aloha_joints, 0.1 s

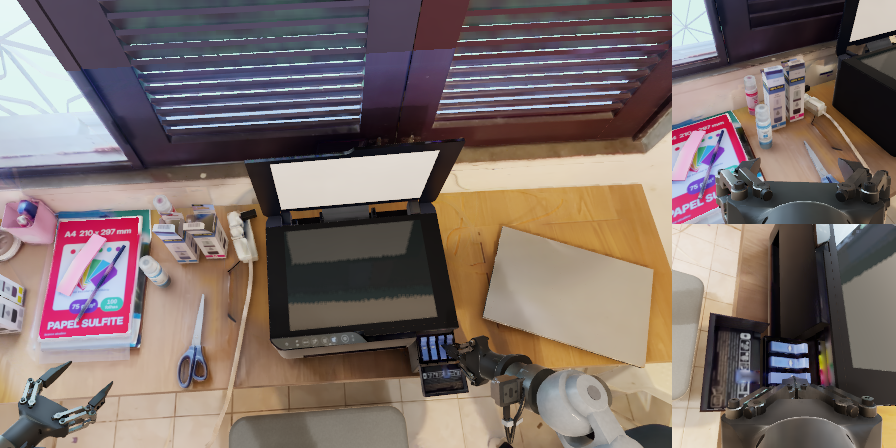R joints 51 -30 -98 130 0 0 -51, 331 -288 134, 45 42 -78, 86 1 51, 0. L joints 113 -54 -96 -130 -34 41 56, 307 375 247, 72 -39 -57, -47 -88 0, 89. Camera 136 -53 1203, 41 -3 -91, -7 -100 0
[1.979, -0.938, -1.680, -2.264, -0.587, 0.715, 0.979, 0.99, 0.897, -0.532, -1.717, 2.268, 0.007, 0.000, -0.892, 0.00]

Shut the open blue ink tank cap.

[1.979, -0.938, -1.680, -2.264, -0.587, 0.715, 0.979, 1.00, 0.893, -0.525, -1.733, 2.262, 0.000, 0.002, -0.879, 0.00]
